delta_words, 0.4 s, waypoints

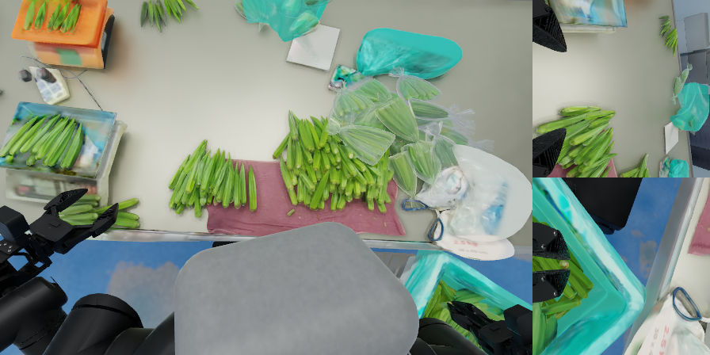R 567 831 -173, -12 92 38, 94 -1 33, 11. L -431 651 132, 33 55 76, 92 0 -40, 92. Camera 862, 0 96 27, 100 0 0

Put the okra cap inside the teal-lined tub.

R right 28 down 83 near 38 tipnear 1 cw 1 close 11
